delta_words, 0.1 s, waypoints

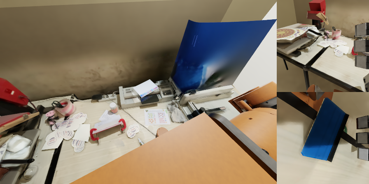R -56 755 -38, 8 100 -2, 97 -8 -24, 92, tips -131 -39 142, -197 -143 124, -176 -175 122, -149 -200 109. L -263 512 -250, -82 56 11, -13 -37 92, 92, tips -132 47 138, -185 153 123, -160 181 122, -131 205 111. Base. Head -25 48. Camera 783, 0 76 65, 100 0 0

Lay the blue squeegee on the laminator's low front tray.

R right 1 down 4 away 1 tipaway 0 close 1i501501500m501501500r501501500 L right 0 tipaway 0 close 1t500500500i499501500m500500500r499501500 B500500499 E500500
